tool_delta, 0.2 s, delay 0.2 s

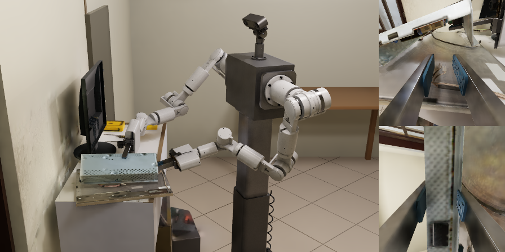R -271 766 1691, -14 26 -96, -8 96 27, 30. L -146 811 1706, -93 21 -30, -31 -1 95, 25. Base. Camera 849, 0 34 94, 100 0 0

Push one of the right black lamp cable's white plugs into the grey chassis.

R506498499500500500470 L500497500501500501501
